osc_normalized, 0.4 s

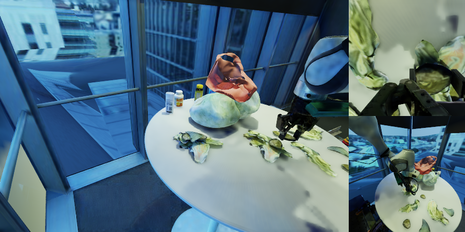R 517 -98 87, 2 -1 -100, 46 89 0, 54. Camera 312 557 444, 73 -48 -48, -53 -85 5

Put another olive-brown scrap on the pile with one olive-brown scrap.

[0.265, 0.006, -0.043, 0.001, 0.001, 0.173, -0.20]
